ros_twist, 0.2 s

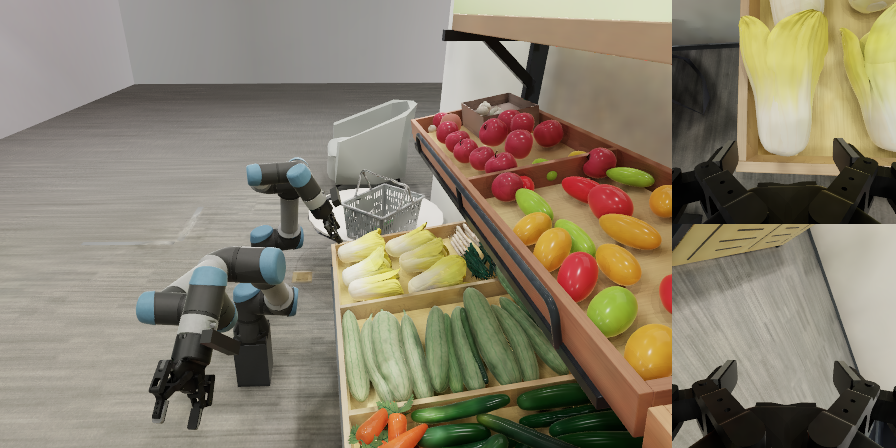R 34 -1162 412, -10 -83 -55, -42 -47 78, 85. L 365 -316 353, 48 13 -87, 6 -99 -12, 85. Camera 304 -1731 1091, 3 90 -44, 100 -4 0

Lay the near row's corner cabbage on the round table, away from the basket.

right_twist: {linear: {x: 0.000, y: 0.000, z: 0.000}, angular: {x: 0.00, y: 0.00, z: 0.00}}
right_gripper: {position: 0.085}
left_twist: {linear: {x: 0.021, y: -0.006, z: -0.028}, angular: {x: 0.12, y: -0.01, z: 0.00}}
left_gripper: {position: 0.085}
